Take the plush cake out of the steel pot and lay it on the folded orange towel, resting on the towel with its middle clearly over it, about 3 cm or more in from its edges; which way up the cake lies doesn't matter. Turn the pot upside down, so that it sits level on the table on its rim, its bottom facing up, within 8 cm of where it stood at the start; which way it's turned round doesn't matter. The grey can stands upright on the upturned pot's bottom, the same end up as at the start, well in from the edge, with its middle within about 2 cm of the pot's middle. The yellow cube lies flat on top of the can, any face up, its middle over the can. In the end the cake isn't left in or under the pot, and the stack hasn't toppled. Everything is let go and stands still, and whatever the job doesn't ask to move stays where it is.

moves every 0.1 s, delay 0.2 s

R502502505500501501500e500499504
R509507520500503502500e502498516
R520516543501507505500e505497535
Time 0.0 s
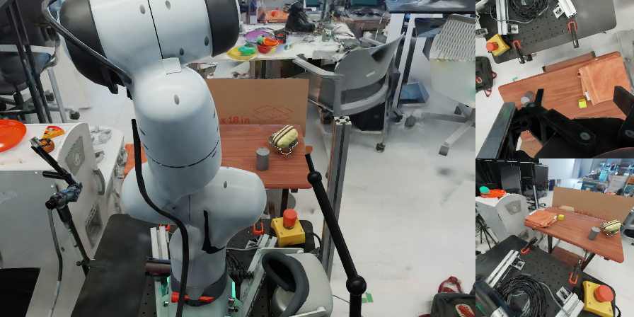C537 R453612487515599491406516529087e475547379

R535527569502512507500e509497557
R553541592502517509500e514500578
R572556607502521509500e521506596
R556544582501516506500e518507578
R568555583501518505500e523515583
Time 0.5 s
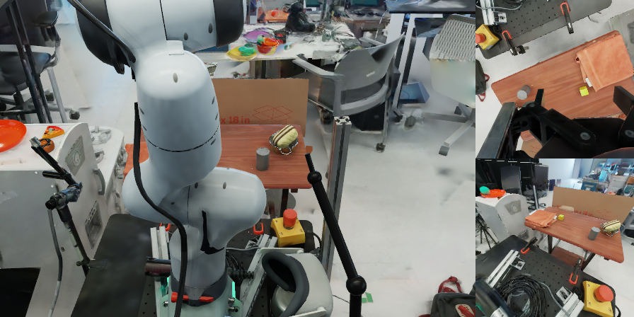C537 R467623508505600494410507542087e478547392

R583566584502520503500e529524585
R566549565502516502500e523521565
R586566564502518501500e532530571
R600579561502520500500e538540572
R577561546502516499500e530533555
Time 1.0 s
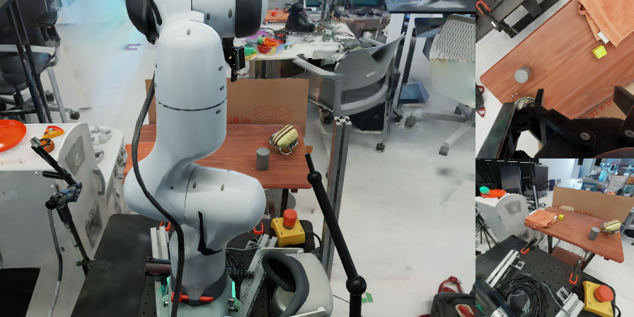C537 R495647533497600496421500562087e488553419

R588572540501517499500e534540555
R591576532502517497500e535545551
R594578526502517496500e536547547
R586572517501515496500e534545540
R562553513500510496500e525536529
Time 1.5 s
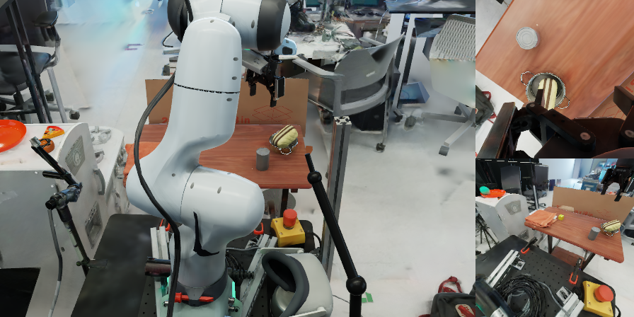C537 R530675545497600499437499578087e499565437

R534527512500506497500e514523518
R514507512501503497500
R504496511
R503493508
R503495505
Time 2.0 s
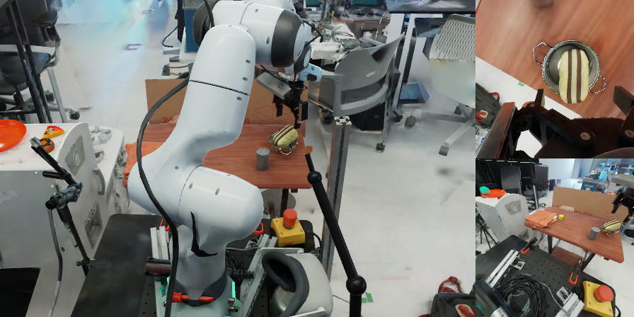C537 R544690547498600500444499583087e506575445

R503496504
R503497502
R501498501
R501500500
hold
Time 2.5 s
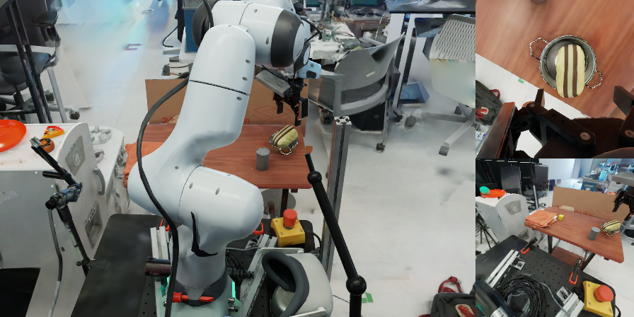C537 R545689548500600500444500583087e506575445

hold
R497509496499502501500
R494518493499504501500
R494532493499505501500
R495543494500505500500
R497543496500504500500
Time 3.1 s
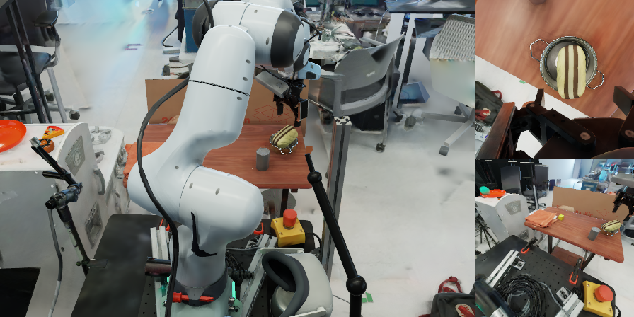C537 R545692547500600499447501585087e506576446

R498534496
R500522497
R501510498
R502503498
R502500498
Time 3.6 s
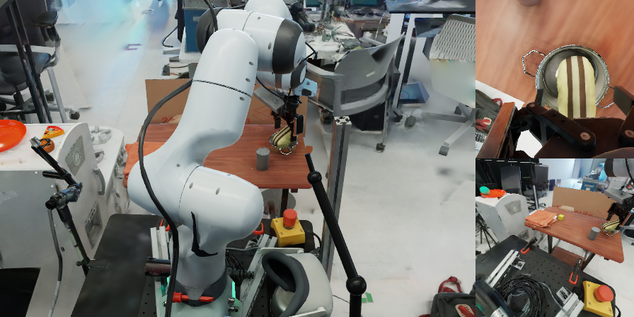C537 R543704546499600499450501586087e507580449

R502500498
R501500498501500500460
R500500498501500500460
R499500497500500500460
R498500497500500500460
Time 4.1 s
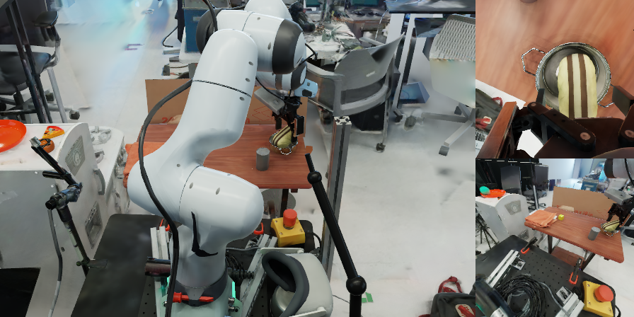C537 R544704547500600499450500586076e507580449

R498499498500500500460
R498498498500500501460
R499498498500500501460
R499497499500500501460
R499498499500500501465
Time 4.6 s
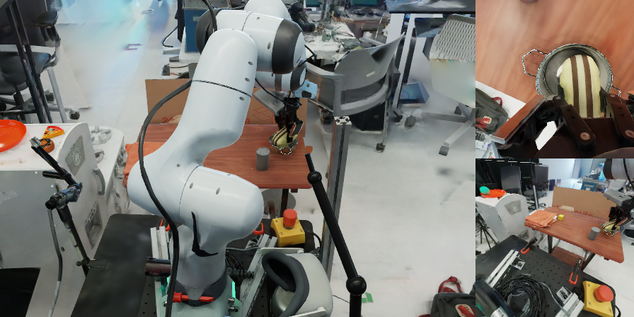C537 R544705546500600499450501586035e507580449

R499498499500500501465
R499499499500500501465
hold
hold
hold
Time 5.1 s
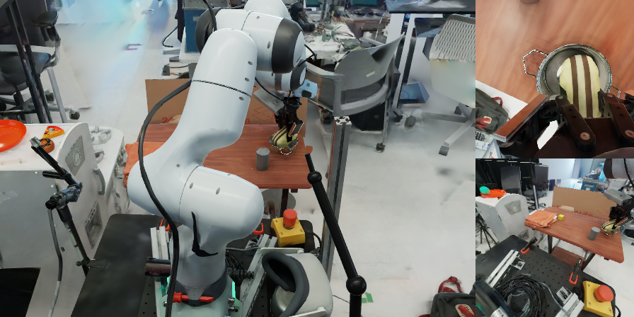C537 R544704546500600500450501586035e507580449

hold
R500478499
R499456499
R492448497
R485447495
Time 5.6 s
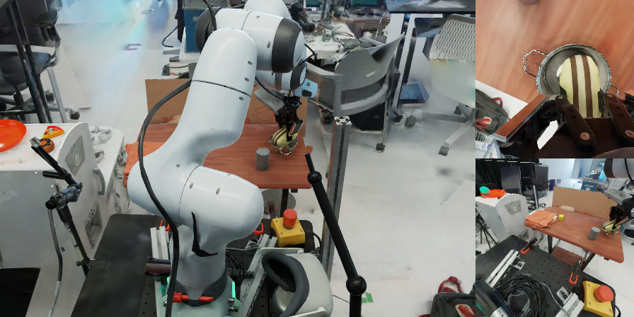C537 R544701546500600500450500587035e506578447

R471460492
R461473489
R467487490
R464494488
R461498487
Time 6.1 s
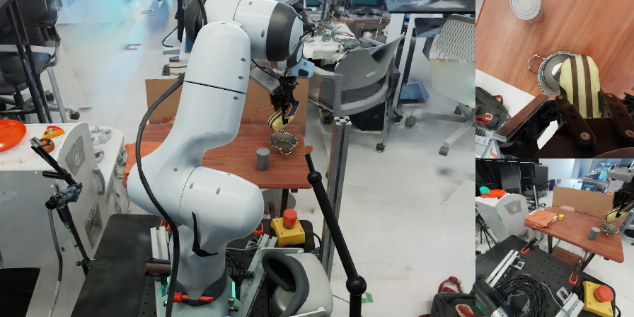C537 R536685545499600500449499586035e502570441

R456499487
R464498491
R463498492
R462499492
R457500491
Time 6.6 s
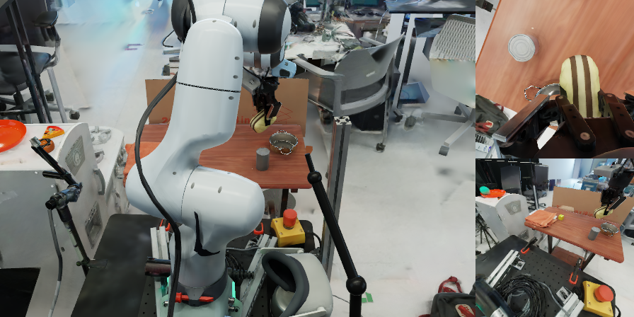C537 R521685541498600498448501586035e497565438

R465500493
R464499492502501498490
R463499492502501498490
R459499491501502498490
R466498493501501497490
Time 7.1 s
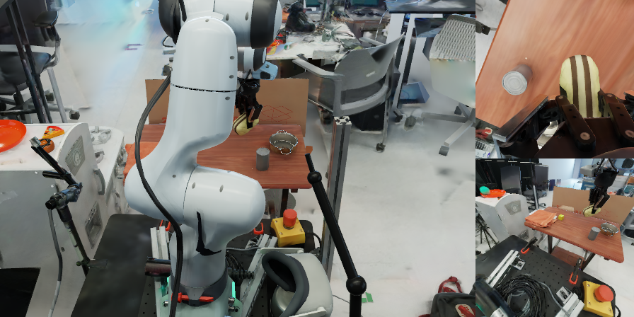C537 R507685537498600498449500586035e493562435

R465498494502501497490
R464498494502501497490
R460499493502501497490
R467499495502501497490
R466499495502501497490
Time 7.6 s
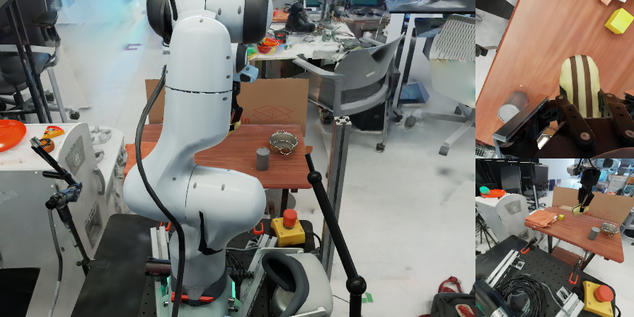C537 R491685533497600498449500586035e488559432

R465499494502501497490
R460499494502501497490
R468498496502500497490
R466498496502500497490
R465498496502501497490
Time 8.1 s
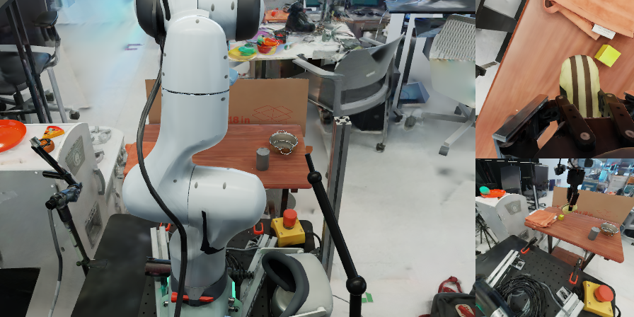C537 R476686529498600498449501586035e484558430

R460499495502501497490
R467499497502501498490
R465498497502500498490
R464498497503501498490
R459498496503501498490
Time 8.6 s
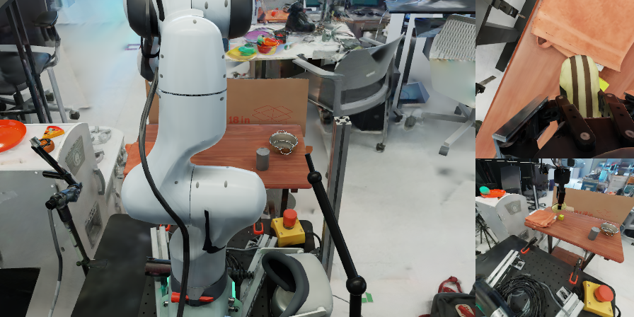C537 R462686526498600497449501586035e480557428

R466499497503501497490
R464499497502500497490
R463499497502500498490
R458500496502501498490
R466500498502501498490
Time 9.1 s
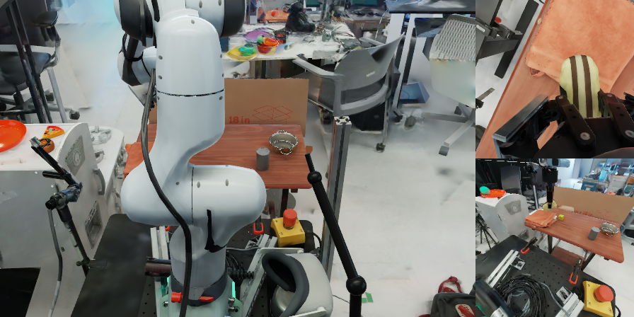C537 R447686522498600498449501586035e477557427

R466505499502501498490
R468508500502501498490
R469511501502501498490
R476511504
R483516507
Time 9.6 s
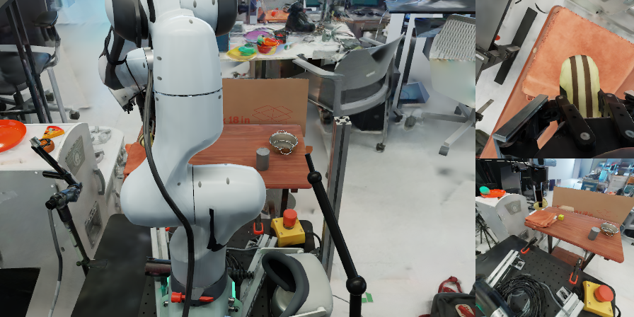C537 R435686518499600498449501586035e474557427

R489519509
R492521510
R492520510
R492518510
R492516510
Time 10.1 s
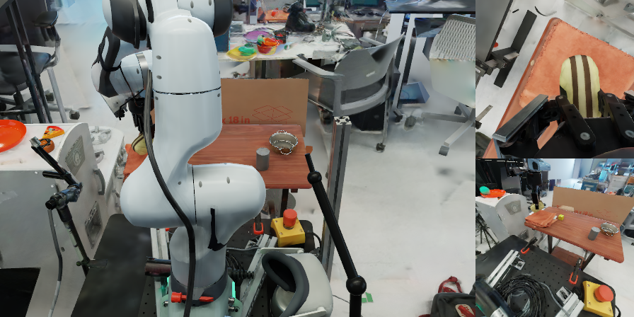C537 R431691517499600497450502586035e472558429

R493512510
R494512511
R495512511
R495512511
R496510511
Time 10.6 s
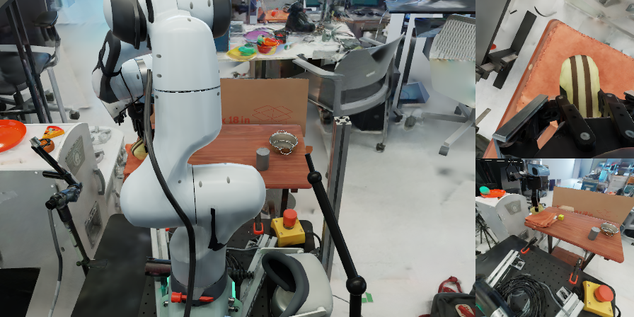C537 R430694517499600497450502586035e472560431

R496508511
R496506511
R496505511
R496505511
R496505510
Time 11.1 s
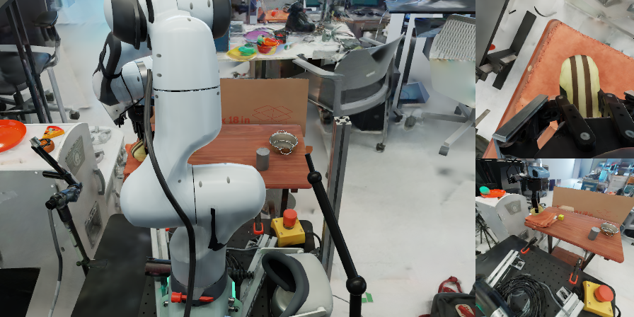C537 R430696517499600498450501586035e472561433

R497503509
R498502507
R499500504
hold
hold
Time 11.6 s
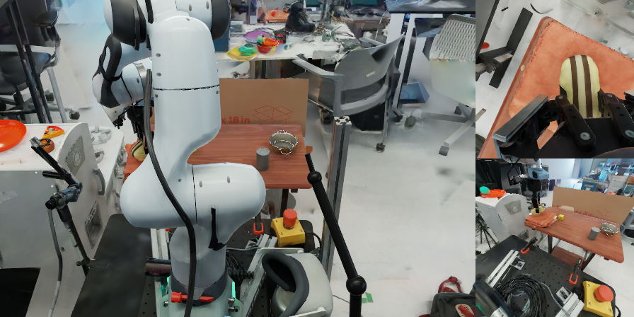C537 R429697520500600500450500587035e471562434

hold
R500499498
R501499498
R501499498
R501499498
R501499498
R501499498
R501499498
R501499498
R501499498
R501499498
R501499498
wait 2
R500499499500500500540
R500499499500500500540
R500499499500500500540
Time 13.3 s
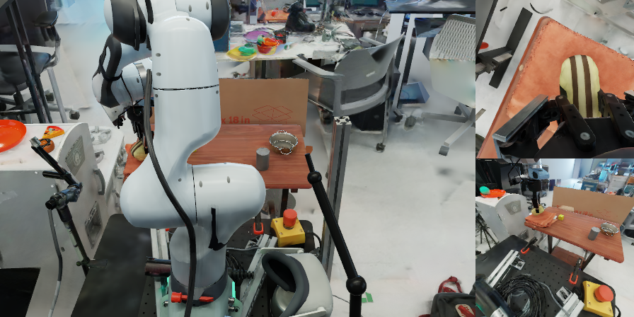C537 R429697520500600499450501587035e471562435

R500499499500500500535
R500499499500500500526
R500499499500500500518
R500500499500500500510
hold
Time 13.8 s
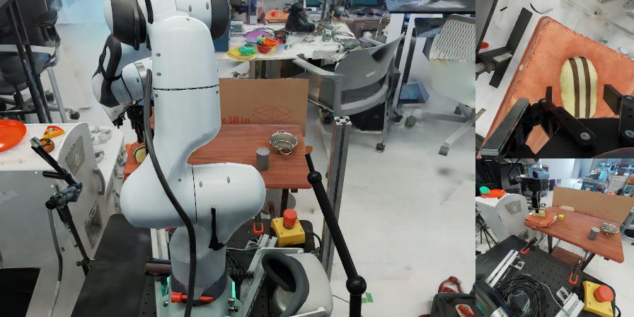C537 R429697520500600499450501587076e471562434

hold
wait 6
R501480501501502501500
R502461501501504501500
R509454503501509501500
R515454503500514502500
